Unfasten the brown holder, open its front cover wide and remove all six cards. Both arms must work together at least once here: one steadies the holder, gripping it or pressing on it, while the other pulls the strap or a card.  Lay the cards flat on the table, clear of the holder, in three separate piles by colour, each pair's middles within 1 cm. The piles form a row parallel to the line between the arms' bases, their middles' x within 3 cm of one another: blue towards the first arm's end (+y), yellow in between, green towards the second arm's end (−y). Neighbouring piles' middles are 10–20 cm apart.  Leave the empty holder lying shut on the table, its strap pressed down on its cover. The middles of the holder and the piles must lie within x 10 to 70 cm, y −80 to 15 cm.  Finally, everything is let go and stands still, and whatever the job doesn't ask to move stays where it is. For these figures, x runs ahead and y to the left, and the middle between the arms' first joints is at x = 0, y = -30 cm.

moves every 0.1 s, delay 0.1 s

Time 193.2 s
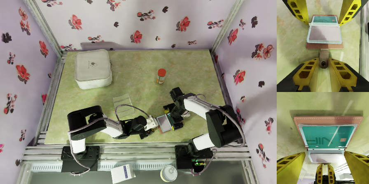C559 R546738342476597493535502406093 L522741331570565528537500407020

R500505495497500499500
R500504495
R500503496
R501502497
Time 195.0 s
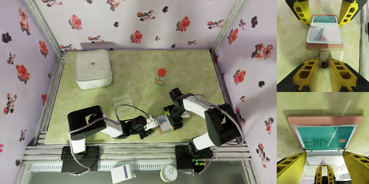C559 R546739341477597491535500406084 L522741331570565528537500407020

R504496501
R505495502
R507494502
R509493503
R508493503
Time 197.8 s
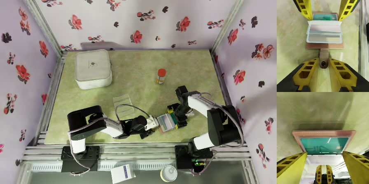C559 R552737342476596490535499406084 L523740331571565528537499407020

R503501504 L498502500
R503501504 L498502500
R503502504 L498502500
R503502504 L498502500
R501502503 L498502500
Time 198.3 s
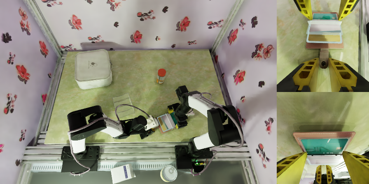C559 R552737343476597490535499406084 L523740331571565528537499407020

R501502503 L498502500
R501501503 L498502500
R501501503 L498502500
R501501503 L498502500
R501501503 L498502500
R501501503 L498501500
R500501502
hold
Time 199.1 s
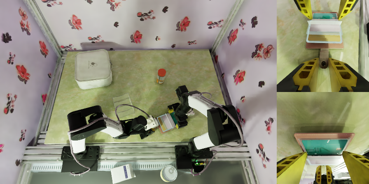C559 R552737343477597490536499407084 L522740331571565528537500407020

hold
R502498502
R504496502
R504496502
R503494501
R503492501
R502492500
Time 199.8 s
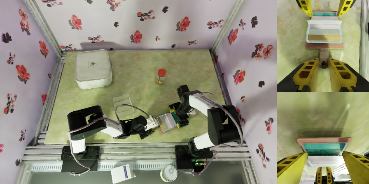C559 R555737344478597492536500407084 L522741331570566528537500407020

R503492500
R503492499
R502493498498499502500
R502493498498499503500
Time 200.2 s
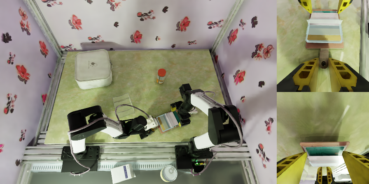C559 R557736346479597492535500406084 L522741331570565528537500407020

R502494498498499503500
R502495498498500503500
R499496497498499503500
R496496496498499503500
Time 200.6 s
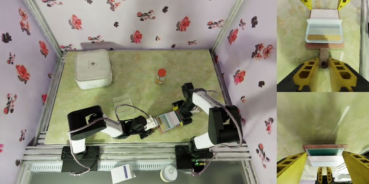C559 R560735347480598493535501406084 L522741331570565528537500407020

R494497495497499503500
R493497494497500504500
R493497494497500504500
R493497494497500504500
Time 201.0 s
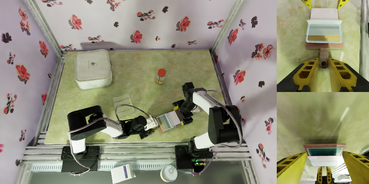C559 R560734347480598493536500407084 L522741331570565528537500407020

R493497494497500504500
R494498494498500503500
R495499495498500503500
R496499496
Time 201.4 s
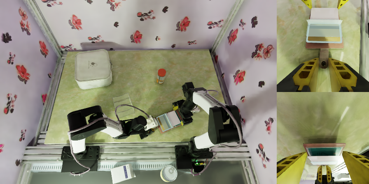C559 R559734347479597492536500407084 L522741331570565528537500407020

R497500496
R498500497
R500500497
R500500498
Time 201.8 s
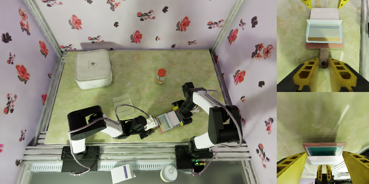C559 R559734346478597491536500407084 L522741331570565528537500407020

R500500498
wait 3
R504500500
R508500502
R512499504
R515498506
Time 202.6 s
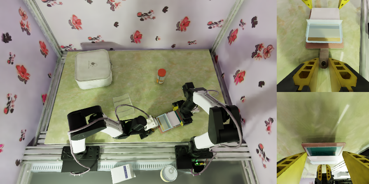C559 R560734346477597491535500406084 L522741331570565528537500407020

R521495514500500499500
R527492522500501499500
R532495531501503499500
R534498535502503499500
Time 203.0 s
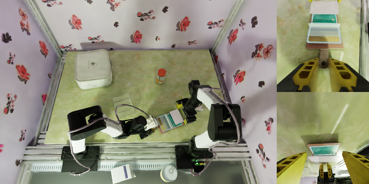C559 R566731351476597491530499405084 L522741331570565528537500407020

R534501534501504498500
R535502535501504498500
R536502536501505498500
R537503535501505498500
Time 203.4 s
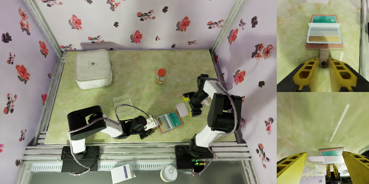C559 R576731361474596493523499403084 L522741331570566528537500407020

R537504535501505497500
R537504534501505497500
R537504533501506497500
R537506532500506497500
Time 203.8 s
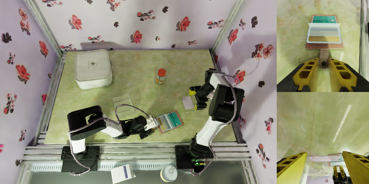C559 R586730372474596496515500401084 L522741331570566528537500407020

R535509530500506498500
R531511526499505498500
R524510518499503498500
R516515510499502498500
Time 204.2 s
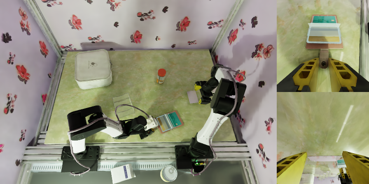C559 R594732381474596498509500400084 L522741331570566528537500407020

R511518505
R510522504
R510522505
R510523505501500497500
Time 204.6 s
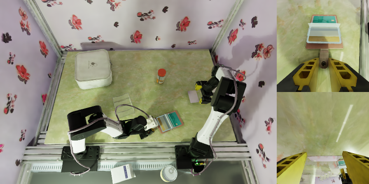C559 R595733381473596496508498400084 L522741331570566528537500407020

R510522506502500497500
R510523505502500497500
R510522505502500497500
R510522505502500497500
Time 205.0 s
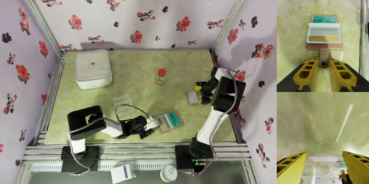C559 R595736381473596496508498400084 L522741331570566528537500407020

R510522505502500497500
R510520506502500497500
R509518505501500497500
R509516505501500497500
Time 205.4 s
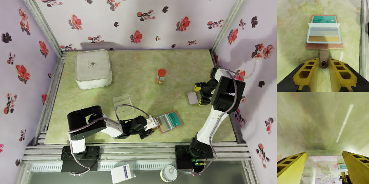C559 R595738381473596496508498400084 L522741331570566528537500407020

R509515505501500497500
R509514505502500497500
R509514505502500497500
R508512504502500497500
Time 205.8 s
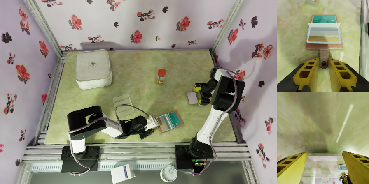C559 R595739382473596496508498400084 L522741331570566528537500407020

R506508503
R505504502
R503502501
R502501499
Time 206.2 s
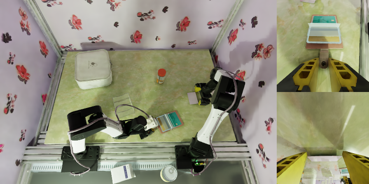C559 R596741382474596498508500400084 L522741331570566528537500407020

R502501499
R502501499
R502500499
R502500499
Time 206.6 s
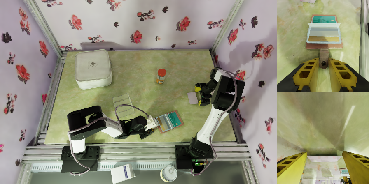C559 R596741382474597498508500400084 L522741331570566528537500407020

hold
hold
hold
hold
R499499500499500500514
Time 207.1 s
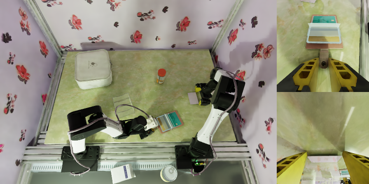C559 R597742382475597498508500400084 L522741331570566528537500407020

R499499500499500500508
R499499500500500501506
R498499500
R498499500
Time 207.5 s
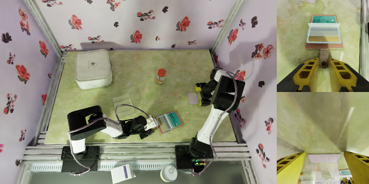C559 R597742382476597498508500400092 L522741331570566528537500407020

R498499500
R498499500
R498499500
R501495500
R503492500
R502480494
R499468489
R486465482500498500500
R475464477502496499500
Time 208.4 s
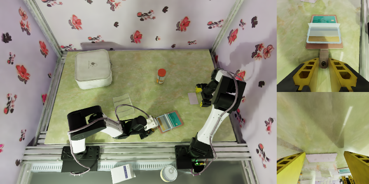C559 R598740380475597496508497400092 L522741331570566528537500407020

R471471475502495498500
R464482472500493499500
R462489474500493499500
R462492474500494499500
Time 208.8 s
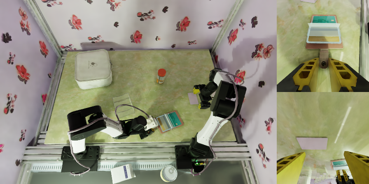C559 R588734370475597494515497401092 L522741331570566528537500407020

R463491477502494498500
R464490480504495497500
R466492482505495497500
R466493482506496497500
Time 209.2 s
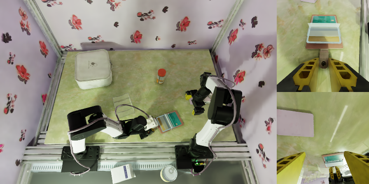C559 R576733360476597489524495403092 L522741331570566528537500407020

R466494482506496497500
R466494482506496498500
R466494483505496498500
R467495484505497498500
